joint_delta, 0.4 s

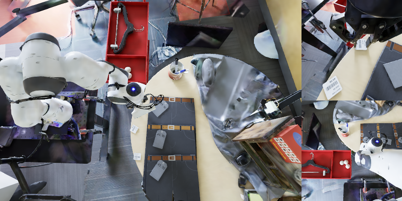R joints 15 27 -7 -139 12 164 -120, 475 55 14, -1 0 -100, 90 44 -1, 39. Camera 559 -212 1197, 0 24 -97, 100 0 0

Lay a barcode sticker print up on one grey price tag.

R511475486497492480506496
